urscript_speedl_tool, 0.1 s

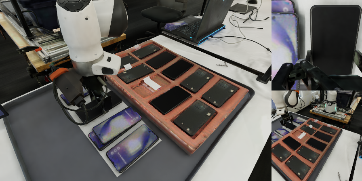R -125 433 368, 1 100 0, -67 0 75, 75. Camera 466, 1 69 72, 100 -2 0

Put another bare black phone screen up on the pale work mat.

speedl(in_tool([-0.001, 0.004, 0.021, 0.00, 0.00, 0.00]), a=5)
rq_move(124)
